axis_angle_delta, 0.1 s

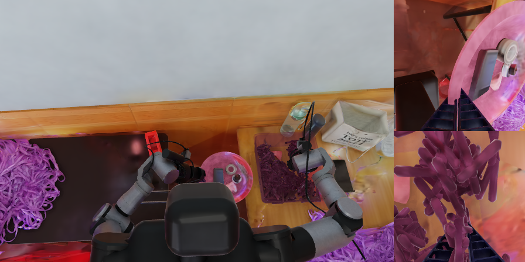R 374 -514 19, 26 -19 -95, -13 -98 16, 17. L 313 -56 81, 5 -56 -83, 7 -82 56, 4. Camera -15 -10 1331, 42 -2 -91, -5 -100 0

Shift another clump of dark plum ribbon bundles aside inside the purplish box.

right position: 0.1 -0.1 -0.8; rotation: -0.09 -0.07 0.99 0.5; gripper: 0.0
left position: 0.0 0.0 0.0; gripper: 0.0
